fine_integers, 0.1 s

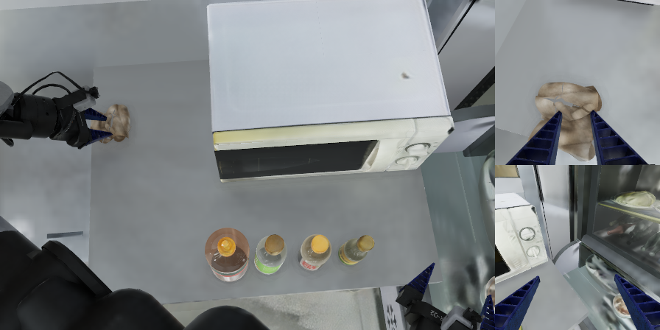R 441 -220 243, 96 15 -24, 16 -99 4, 103. L 268 562 48, 59 -33 -74, -49 -87 0, 39. Camera 138 9 1124, 24 21 -95, 66 -76 0
44077,-21979,24330,-24097,-2357,-18958,10340,26782,56190,4761,26759,-7078,10371,3869

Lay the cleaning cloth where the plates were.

44077,-21979,24330,-24097,-2357,-18958,10340,26604,56149,4500,26782,-7078,10292,16
